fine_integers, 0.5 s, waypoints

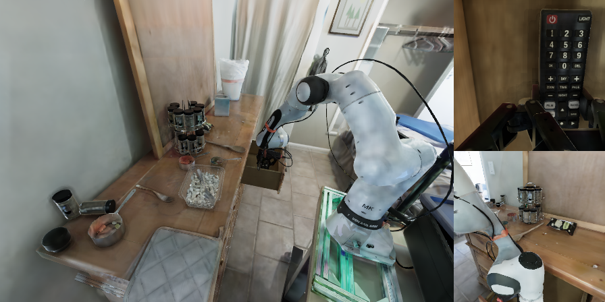R 433 -413 60, -2 0 -100, 97 23 -2, 42. Camera 238 599 817, 37 -75 -55, -88 -47 6
43308,-41292,5967,-19347,-24542,128,4187

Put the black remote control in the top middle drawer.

43515,-42003,5643,-19368,-24759,117,2537
